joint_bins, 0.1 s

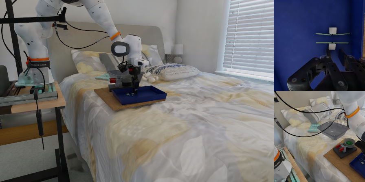R joints -32 41 5 -110 -4 152 -16, 554 -275 50, 3 2 -100, 16 99 3, 25. Camera 164 -1309 344, 35 90 -25, 93 -36 0

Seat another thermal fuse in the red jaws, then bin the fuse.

128 124 128 127 128 125 128 71
